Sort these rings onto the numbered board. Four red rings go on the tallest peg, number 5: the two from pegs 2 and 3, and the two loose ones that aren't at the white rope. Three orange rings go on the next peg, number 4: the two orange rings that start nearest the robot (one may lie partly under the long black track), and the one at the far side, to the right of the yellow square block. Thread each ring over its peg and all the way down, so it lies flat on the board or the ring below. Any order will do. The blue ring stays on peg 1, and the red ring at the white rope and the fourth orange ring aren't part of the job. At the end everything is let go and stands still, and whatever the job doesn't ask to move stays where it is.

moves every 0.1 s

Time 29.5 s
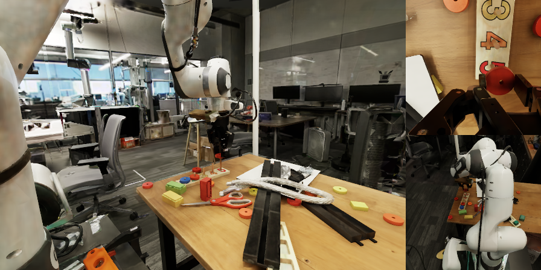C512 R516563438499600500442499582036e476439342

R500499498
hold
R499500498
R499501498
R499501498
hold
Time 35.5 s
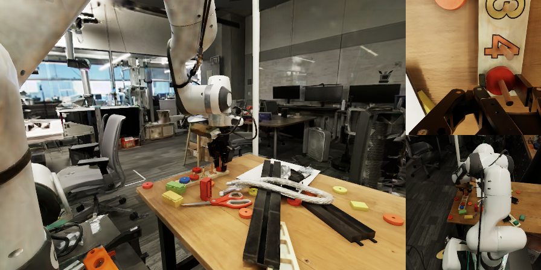C512 R516577439499600500442499582036e479446346

hold
hold
hold
hold
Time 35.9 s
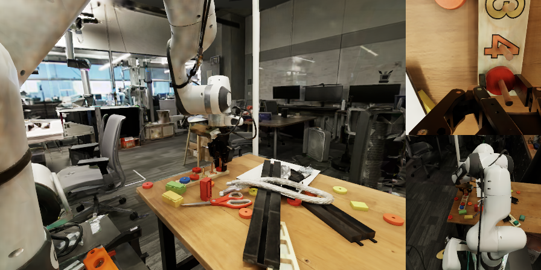C512 R516577439499600500443500582036e479446347

R501501499500501500520
R500501499500501500520
R500500499500500500520
R500500500500500500514
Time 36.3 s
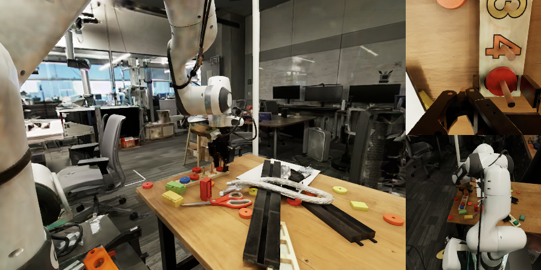C512 R517578438500600500443500582053e479446347

R498487500500500500506
R498475500
R486471491
R472470480
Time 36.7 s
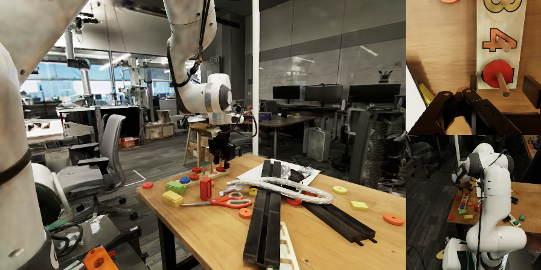C512 R517574440501600502443499582055e478445346

R460473470
R451479461
R450484459
R454488460500500501500
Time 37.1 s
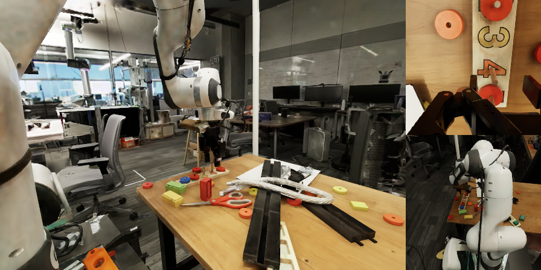C512 R506571434501600500442500582055e473438342

R463490466
R469491469
R473492473
R475492477
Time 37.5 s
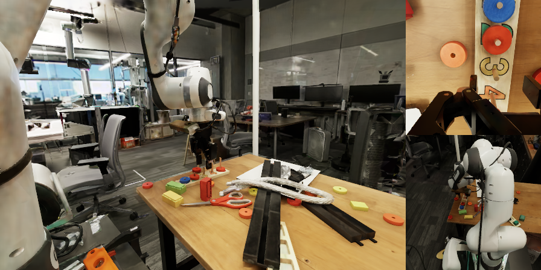C512 R499571427501600500441501581055e470434338

R477493480
R479492482
R482492484
R484493485
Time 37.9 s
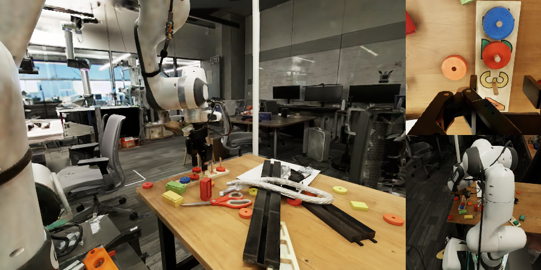C512 R496571425501600500441501581055e468432337

R485495486
R484496487
R485496487
R487495489
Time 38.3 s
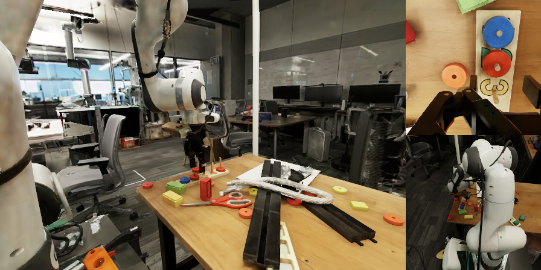C512 R494572423501600500442500581055e467431337

R489493490
R491492491
R492492492
R492492492
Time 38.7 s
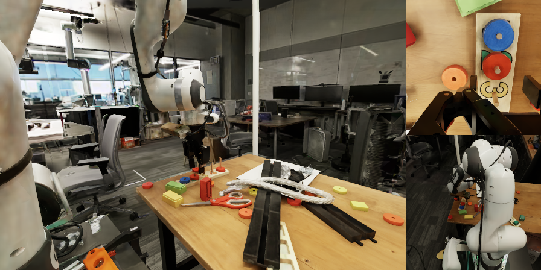C512 R493572423501600500442500581055e467431336

R492492492
R493493493
R495494494
R498497496
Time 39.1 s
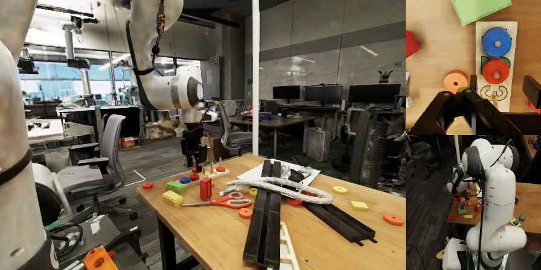C512 R491570421500600500443500582055e465430335

hold
hold
R501502501
R502502502
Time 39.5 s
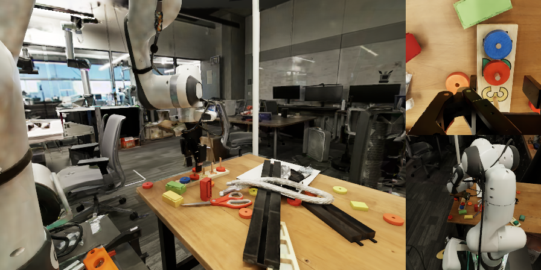C512 R491570420500600501443500582055e465429334

R502502502
R501502502
R501502502
R500502502
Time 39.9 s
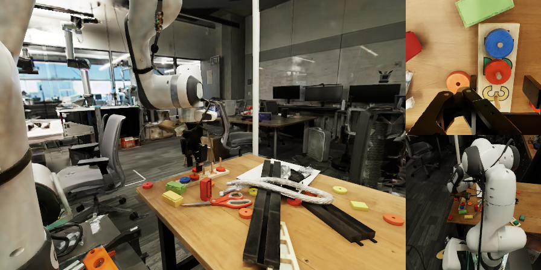C512 R491570420500600501442500582055e465429334

R500502503
R500502503
R500502502
R500501502
R501501502
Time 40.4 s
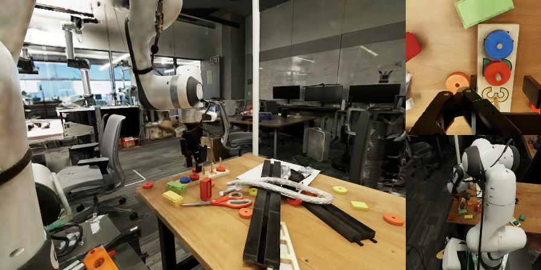C512 R491570420500600501442499582055e465429334

R501500502
R501500502
hold
hold
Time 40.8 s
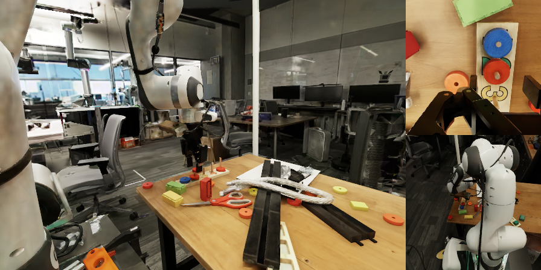C512 R491570421500600501442499582055e465429334

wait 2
R501501501
R501504502
R502508502
R502511502
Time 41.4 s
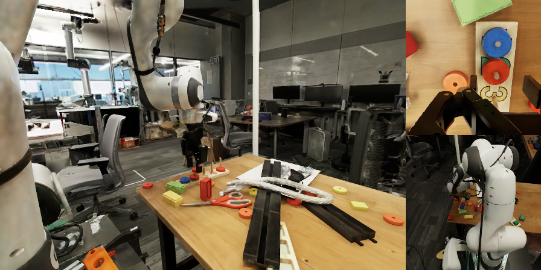C512 R491571421499600501443499582055e466430335

R502510502
R503510502
R503510501
R504508500
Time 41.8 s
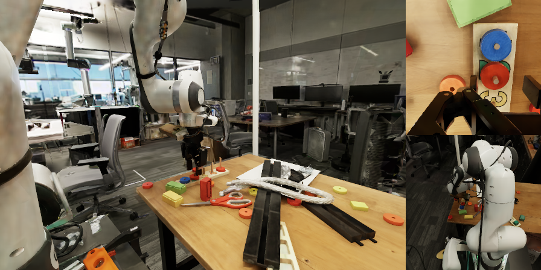C512 R491574422498600501443498582055e467431337

R504508499
R504508498
R503508497
R503507497
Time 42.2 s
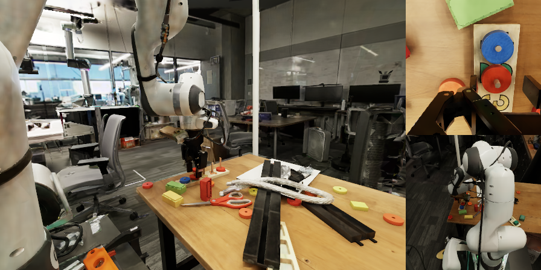C512 R491576421497600501443498582055e468432337

R503505497
R503503497
R503502497499499497500
R503501497499499497500
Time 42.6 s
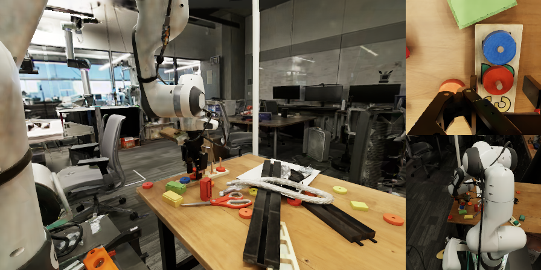C512 R491577421498600501442498582055e468433338

R502501498
hold
hold
hold
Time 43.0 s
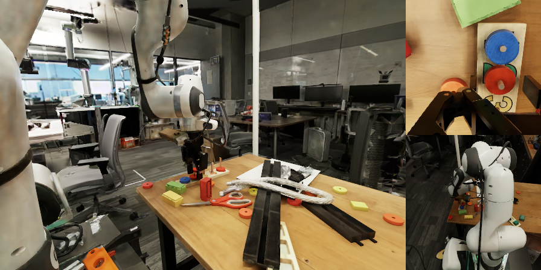C512 R491577421500600500442500581055e468433338

hold
hold
hold
R500499499500500500460
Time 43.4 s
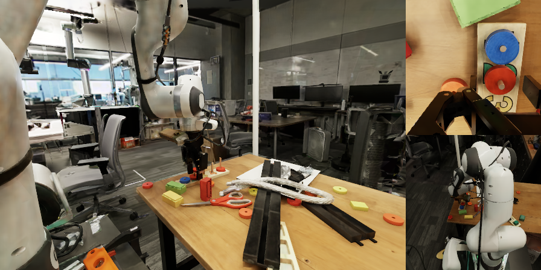C512 R491577421500600500442500582054e468433338

R500499498500500500460
R499499498500500500460
R499499498500500500460
R499499498500500500464
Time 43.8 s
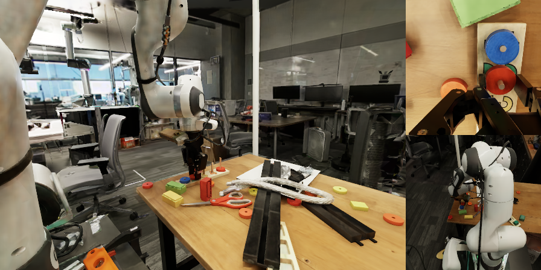C512 R491577421500600500442500582036e468433338

R499498497500500500464
R498497497500500500464
R497495497
R497492497
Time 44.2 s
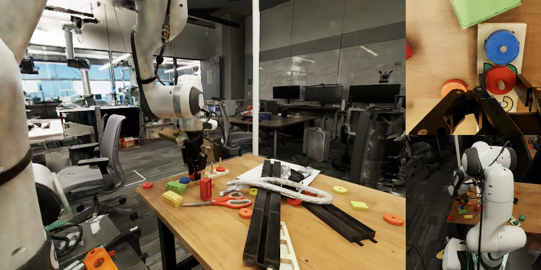C512 R491577421500600500442500582036e468433338

R497489497
R497486498
R497483498
R497479498
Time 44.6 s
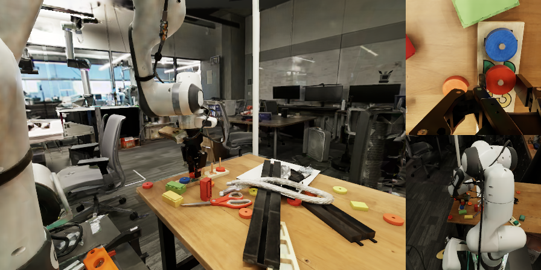C512 R491575421501600501442500581036e466431337

R496477498
R496473496
R496470496
R503467500498500503490
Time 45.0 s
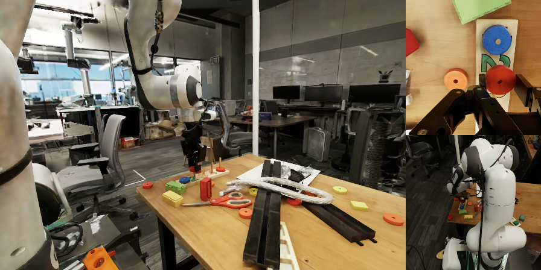C512 R491568421502600502443500582036e464429334

R510465504498499503490
R522471513499499503490
R530478521499499503490
R529486522499499504490
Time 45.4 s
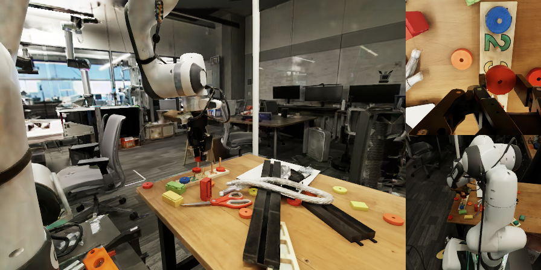C512 R498560424504600502444500583036e463427332

R531494526498498504490
R531501528498498505490
R531504529498498505490
R523506524498498505490
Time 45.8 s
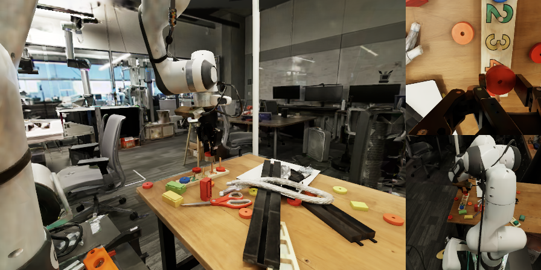C512 R507558430503600502444500583036e467430334

R520507521498498505490
R517506519498498504490
R516505517498497504490
R515504516498497504490
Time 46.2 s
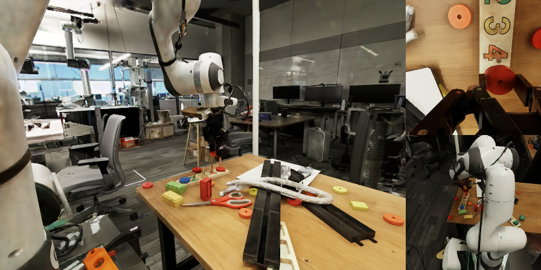C512 R512559434502600502444500583036e471434338

R513504513498497503490
R511505511498498503490
R509507509498498503490
R508508508498497503490
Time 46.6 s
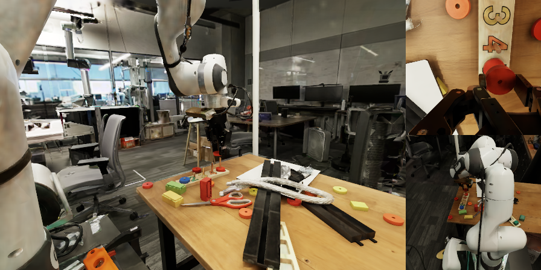C512 R514560436502600502444499583036e472436339

R507508507498497503490
R506507506498497503490
R505507505498497503490
R503506504498497502490
